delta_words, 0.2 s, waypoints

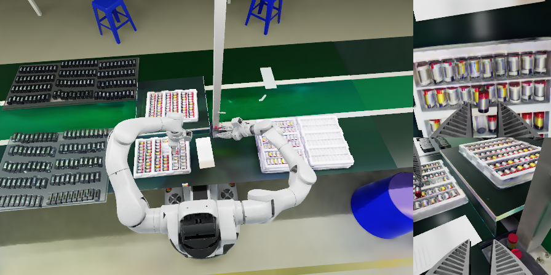R 69 1298 774, -73 62 28, 39 4 92, 28. L -216 1316 667, -15 99 0, 1 0 -100, 35. Camera 1393, -1 87 50, 100 1 0

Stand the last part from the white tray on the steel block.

R right 0 tipaway 0 close 1 L left 3 down 1 tipaway 0 open 1
